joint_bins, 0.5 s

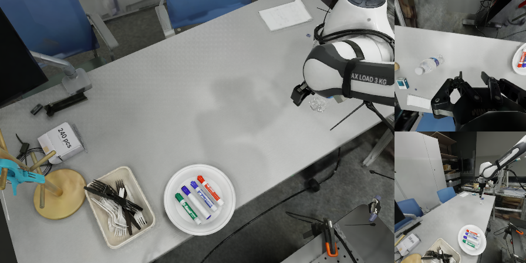R joints -69 14 45 -120 -15 132 -20, 525 -246 227, 3 -2 -100, -10 99 -3, 60. Camera 277 276 934, 40 -24 -89, -53 -85 0

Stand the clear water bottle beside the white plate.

127 148 118 159 117 113 117 172
